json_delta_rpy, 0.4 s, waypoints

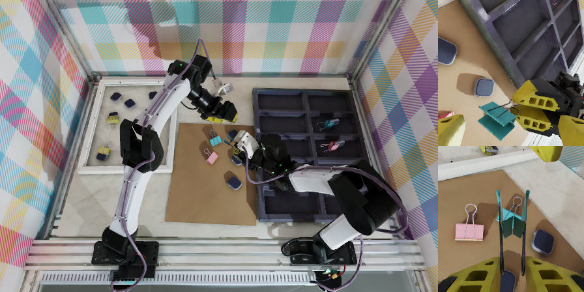R 327 -52 108, 64 62 -46, 76 -60 25, 17. L 394 -10 178, -19 -67 -72, -47 -58 66, 73. Camera -167 10 960, 51 0 -86, 0 -100 -1

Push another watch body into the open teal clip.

{"right": {"position": {"x": -27.0, "y": 7.7, "z": 1.4}, "rotation": {"roll": -18.7, "pitch": -19.7, "yaw": 40.8}, "grip": 0.00}, "left": {"position": {"x": 46.0, "y": -1.2, "z": -72.6}, "rotation": {"roll": 20.3, "pitch": -23.9, "yaw": -16.9}, "grip": 0.79}}
